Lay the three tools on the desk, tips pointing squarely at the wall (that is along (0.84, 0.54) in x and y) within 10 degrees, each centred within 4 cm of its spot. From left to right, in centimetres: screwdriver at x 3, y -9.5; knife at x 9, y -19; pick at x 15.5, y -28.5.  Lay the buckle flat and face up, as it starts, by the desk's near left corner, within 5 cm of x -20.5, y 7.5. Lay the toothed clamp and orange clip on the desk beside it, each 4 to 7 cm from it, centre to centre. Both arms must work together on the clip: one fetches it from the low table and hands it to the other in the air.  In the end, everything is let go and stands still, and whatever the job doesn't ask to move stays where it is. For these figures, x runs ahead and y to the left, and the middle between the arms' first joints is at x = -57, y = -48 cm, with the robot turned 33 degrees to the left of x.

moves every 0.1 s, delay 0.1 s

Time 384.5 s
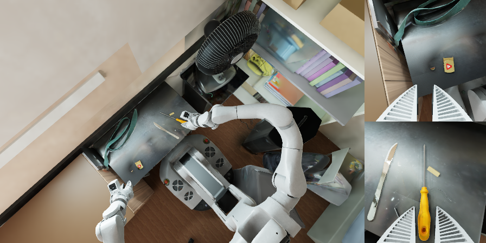C578 R497818318462591518539499592037e607716300 L414788220485595527589501545027e468672138

R499505498
R499505498
R499506498
R499506498
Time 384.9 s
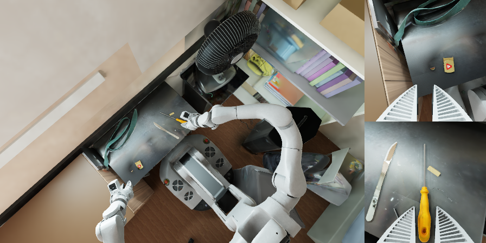C578 R496819318462591518539499592037e607716300 L414788220485595527589501545027e468672138

R500504498
R500502498
R500502498
R500502498
R500502498
R500501498
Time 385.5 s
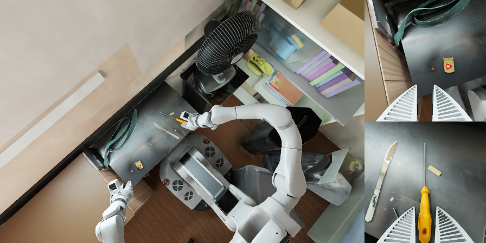C578 R496820318462591517539499592037e607717300 L414788220485595527589501545027e468672138

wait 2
R500501499499500500495
R500500499499500500495
R501500500500500500495
R501500500500500500495
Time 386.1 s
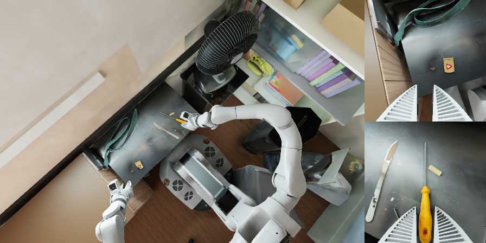C578 R496820318461591517539500592031e606717300 L414788220485595527589501545027e468672138

R500500500500500500495
R500500501500500500495
R500500501500500500495
R500500500500500500495
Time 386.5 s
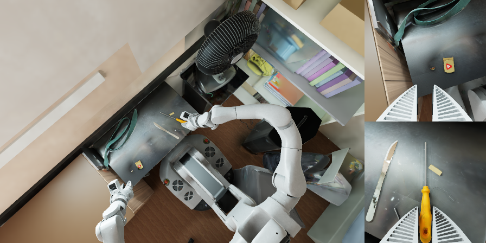C578 R496820318461591517539500592023e607717300 L414788220485595527589501545027e468672138

R500500500500500500495
R500500500500500500495
R500500500500500500495
R500494500500500500508
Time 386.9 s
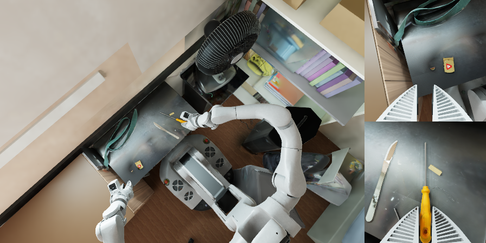C578 R496820318461591517539500592022e607717300 L414788220485595527589501545027e468672138

R500488500
R499483500
R498481501
R498481501
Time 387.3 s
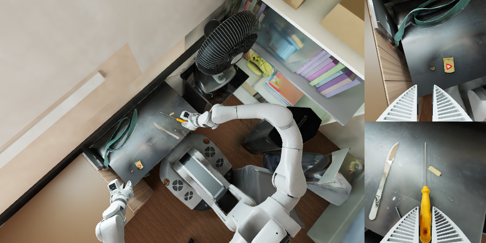C578 R497816318462591516539500592022e607715300 L414788220485595527589501545027e468672138

R498481500
R498481500
R498485500
R498491501
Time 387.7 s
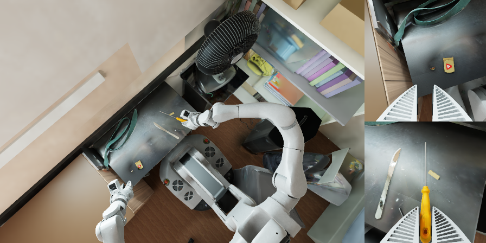C578 R497810318462591517539500592022e607713300 L414788220485595527589501545027e468672138

R498496500
R498497500
R498497500
R498497500
R499497500
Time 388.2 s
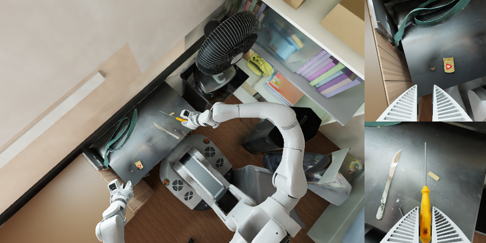C578 R496810318462591517539500592022e607712300 L414788220485595527589501545027e468672138

R499498500
hold
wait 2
R494499499e495499500
R477497495500503501500e481497499
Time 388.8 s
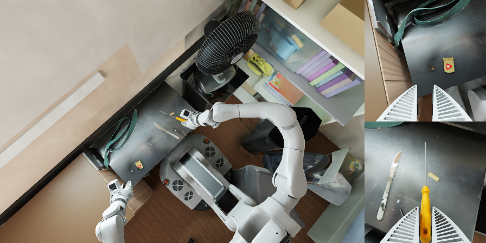C578 R495809318461591517539500592022e604712299 L414788220485595527589501545027e468672138

R457496490501508502500e463495496
R442496483501511503500e448495492
R438499475501513502500e438496485
R442504468501515500500e434499478
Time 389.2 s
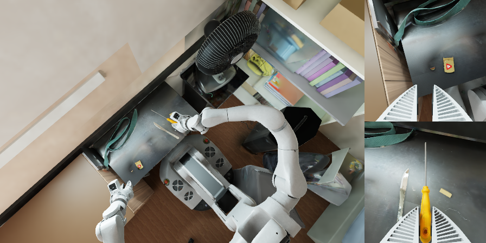C578 R475806312461589523553502585022e588710296 L414788220485595527589501545027e468672138

R451507462500515498500e437502472
R463509460500514498500e446503471
R474509465500511498500e459504474
R487508477500507498500e474504482
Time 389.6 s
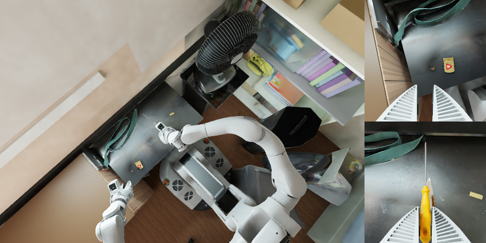C578 R459808296469591529569501572022e569710288 L414788220485595527589501545027e468672138

R496506491501503499500e489503492
R500504499
R502504502
R502503502
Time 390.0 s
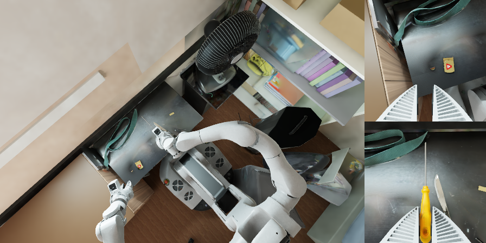C578 R458808294470591530571500570022e564710284 L414788220485595527589501545027e468672138

R502503502
R501502502
R501502501
hold
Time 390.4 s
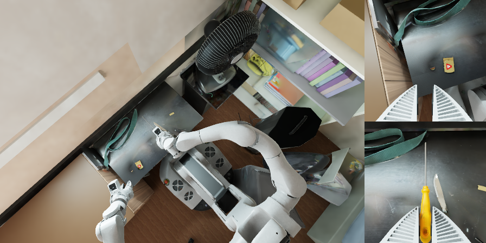C578 R458809294470591530571500570022e564711284 L414788220485595527589501545027e468672138

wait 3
R500506501
R500512500
R499515499
R499515499
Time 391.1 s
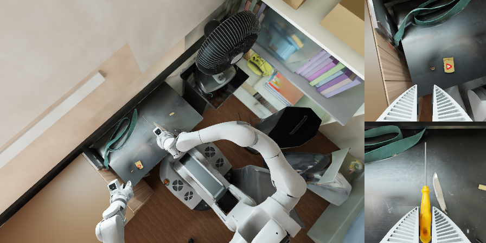C578 R459813294471591531571499570022e564712284 L414788220485595527589501545027e468672138

R499515499
R499514499
R498513499
R498508499
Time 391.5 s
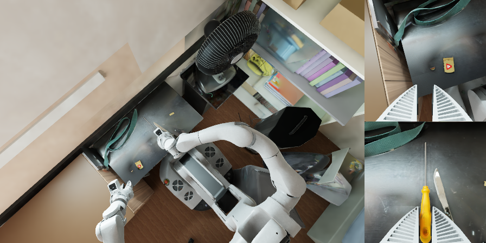C578 R459819294471591531571499570022e563715284 L414788220485595527589501545027e468672138

R499503499
R499501500
R499500500500500500514
R499500500499500500509
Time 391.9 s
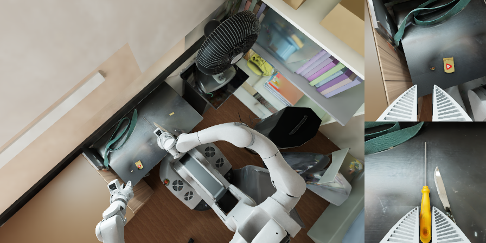C578 R458820294471591531571499570027e563716284 L414788220485595527589501545027e468672138

hold
R500501498
hold
hold
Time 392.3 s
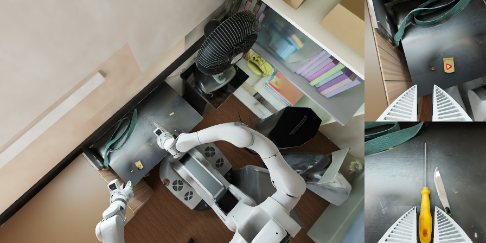C578 R458820295471591530571500570031e563716284 L414788220485595527589501545027e468672138

R500494498
R500489499
R498483500501500500511
R499482501501500500511
R498482500500499500507
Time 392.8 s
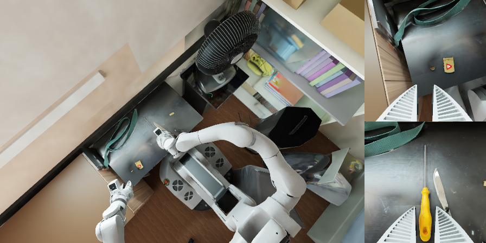C578 R459816294471591530571499570040e563714284 L414788220485595527589501545027e468672138

R499482500
R499481501
R499485501
R499491501
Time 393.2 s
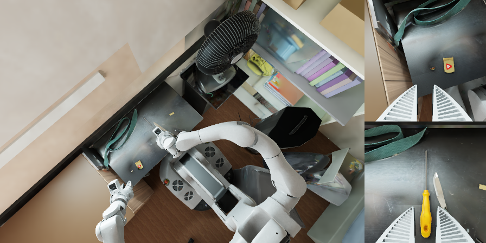C578 R458810294471591530571500570041e564711284 L414788220485595527589501545027e468672138

R499496500
R499497500
R499497500
R499497500
R499497500
R499498500
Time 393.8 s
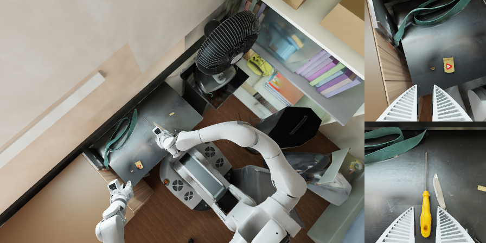C578 R458809294471591530571499571041e564711284 L414788220485595527589501545027e468672138

hold
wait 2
R504499507501496501500e509496507
R518499519501486501500e530489520
R537503525501479500500e547486528
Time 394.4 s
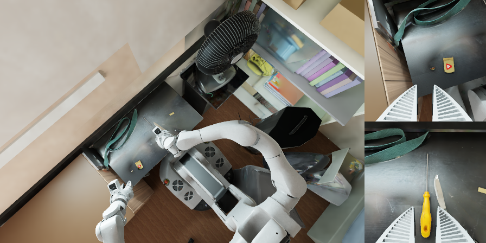C578 R460809297467590528564500577041e568709287 L414788220485595527589501545027e468672138

R539504518499483499500e543488523
R522502507499493499500e522494510
R506500503
R501501502
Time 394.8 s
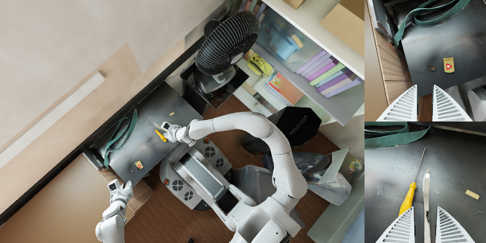C578 R470810300464591522552500585041e579706293 L414788220485595527589501545027e468672138

R501501503
R501501503
R501501503
R501501502
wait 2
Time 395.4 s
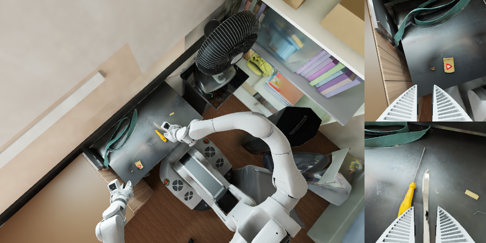C578 R470810301464591522552499586041e579706293 L414788220485595527589501545027e468672138

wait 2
R497505501500500500484
R494508503500500500483
R494511502499500500492
R496512501
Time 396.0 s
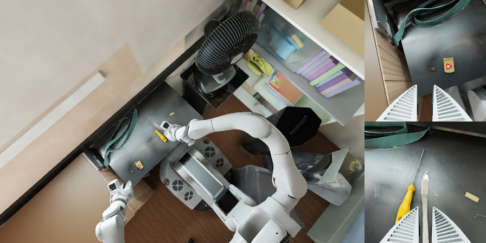C578 R468811303464590523552500585023e577707292 L414788220485595527589501545027e468672138

R497511501
R497510500
R497509500
R497509500
